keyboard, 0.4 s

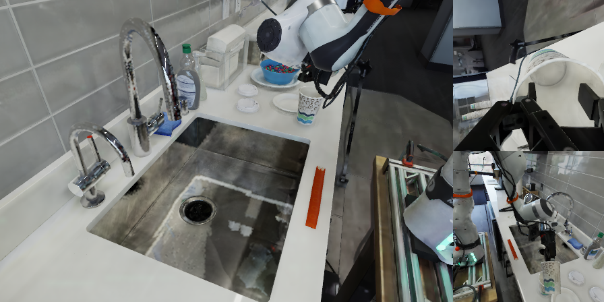R 311 309 865, 62 40 67, -28 92 -29, 51. Camera 693, 3 61 79, 100 -4 0

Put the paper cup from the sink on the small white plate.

> d2 f11 w3 i8 l7 x1
